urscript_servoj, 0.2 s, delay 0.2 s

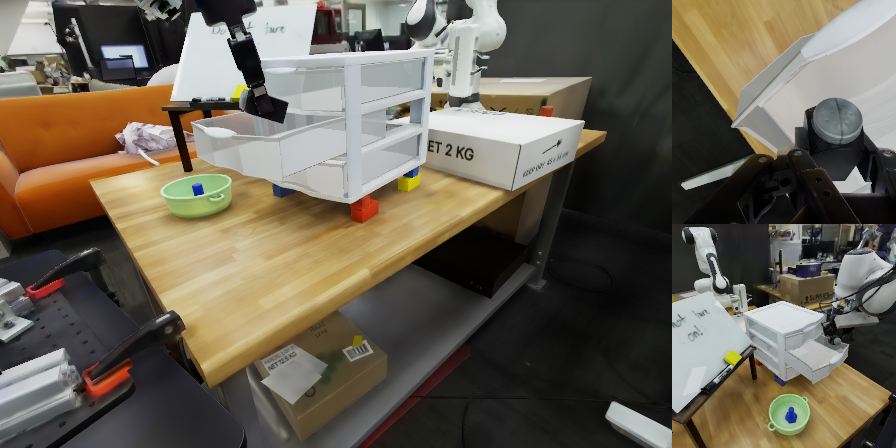R joints 11 -13 -16 -151 -20 148 49, 457 -49 248, 17 -14 -98, 62 79 -1, 34. Camera 89 -474 315, 69 55 -46, 60 -80 -5
servoj([0.1992, -0.2183, -0.2875, -2.6438, -0.3546, 2.5856, 0.8525])
rq_move(150)

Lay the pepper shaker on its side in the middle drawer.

servoj([0.1671, -0.1486, -0.2342, -2.6621, -0.5742, 2.7523, 1.0436])
rq_move(255)
